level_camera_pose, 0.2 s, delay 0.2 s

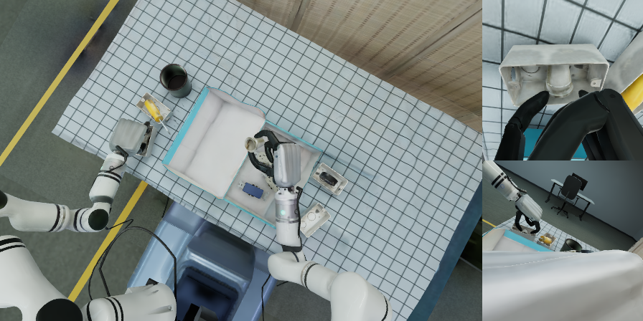R 33 675 85, -88 17 44, 33 -45 83, 33, tips -19 92 118, -36 120 140, -31 78 85, -43 79 67, -60 77 59. L -311 856 127, 28 96 3, 21 -9 97, 35, tips 10 92 119, 31 122 145, 30 81 88, 41 81 70, 55 84 57. Camera 905, 0 100 6, 100 0 0
R508669271412517544533455583033t500500500i500500500m500500500r500500500l500500500 L422714282528596503521491597035t500500500i500500500m500500500r500500500l500500500

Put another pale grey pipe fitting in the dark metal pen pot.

R508669271411517543532456584000 L422714281525597504521490597043
